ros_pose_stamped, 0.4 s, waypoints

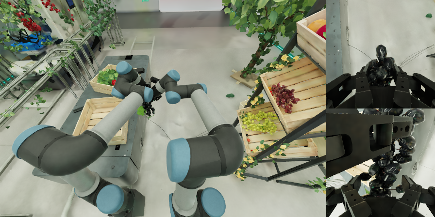R 565 123 341, 3 67 -74, 32 -71 -63, 75. L 652 129 366, 41 -26 -88, -12 -96 23, 39. Camera -53 -35 978, 65 4 -76, 3 -100 -3
right_pose: {position: {x: 0.5649, y: 0.1228, z: 0.3411}, orientation: {x: -0.921, y: -0.145, z: -0.074, w: 0.353}}
right_gripper: {position: 0.0747}
left_pose: {position: {x: 0.6519, y: 0.1288, z: 0.3664}, orientation: {x: 0.968, y: -0.035, z: 0.214, w: 0.129}}
left_gripper: {position: 0.0390}

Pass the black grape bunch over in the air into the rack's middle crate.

right_pose: {position: {x: 0.5653, y: 0.1238, z: 0.3401}, orientation: {x: -0.921, y: -0.147, z: -0.073, w: 0.353}}
right_gripper: {position: 0.0041}
left_pose: {position: {x: 0.6521, y: 0.1291, z: 0.3663}, orientation: {x: 0.968, y: -0.035, z: 0.214, w: 0.129}}
left_gripper: {position: 0.0004}
